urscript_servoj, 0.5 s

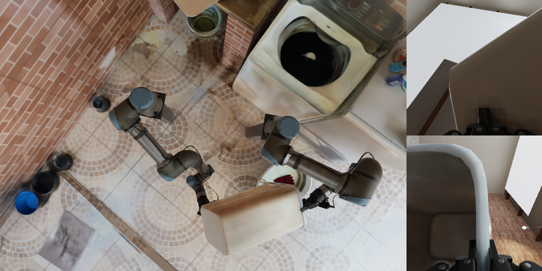R joints 163 -158 -87 -139 32 106, -461 -660 694, -69 69 22, 10 -22 97, 14. L joints -221 -202 -40 -69 -78 -3, -681 -108 541, -59 -38 72, 63 -77 11, 0. Camera -168 33 2199, 3 0 -100, 19 -98 0
servoj([2.8416, -2.7582, -1.5214, -2.4199, 0.5525, 1.8440]) # right
rq_move(214) # right
servoj([-3.8508, -3.5317, -0.7027, -1.2043, -1.3545, -0.0590]) # left
rq_move(255) # left

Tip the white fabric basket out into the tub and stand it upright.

servoj([2.7573, -2.0899, -2.0040, -1.9218, 0.4666, 1.3651]) # right
rq_move(255) # right
servoj([-3.7392, -3.5734, -0.7078, -1.1183, -1.0661, 0.0087]) # left
rq_move(254) # left
